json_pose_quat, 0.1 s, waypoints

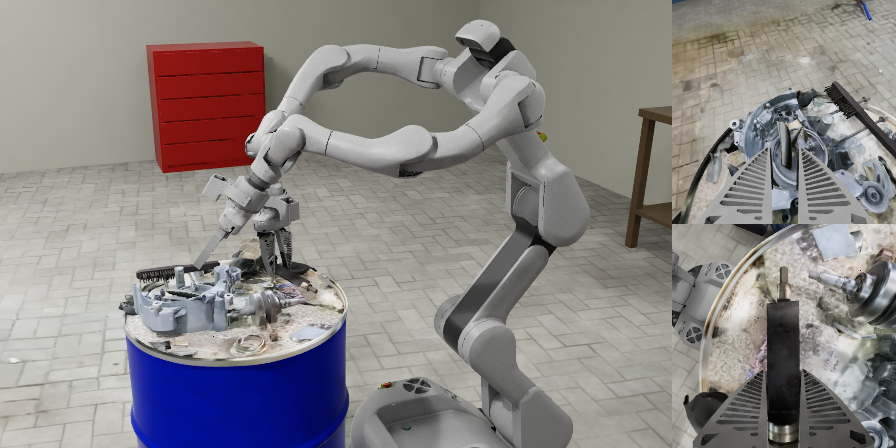R 539 -83 69, -5 12 -99, 92 39 0, 42. L 758 3 162, 55 -19 -81, -42 -90 -7, 33. Camera 1021 1686 865, -32 -88 -34, -94 34 0
{"right": {"position": [0.539, -0.083, 0.069], "rotation": [0.054, -0.551, -0.832, -0.034], "gripper": 0.042}, "left": {"position": [0.758, 0.003, 0.162], "rotation": [0.034, 0.926, -0.215, 0.307], "gripper": 0.033}}

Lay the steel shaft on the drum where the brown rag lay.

{"right": {"position": [0.528, -0.082, 0.073], "rotation": [0.061, -0.518, -0.852, -0.036], "gripper": 0.000}, "left": {"position": [0.758, 0.002, 0.162], "rotation": [0.036, 0.926, -0.215, 0.308], "gripper": 0.034}}
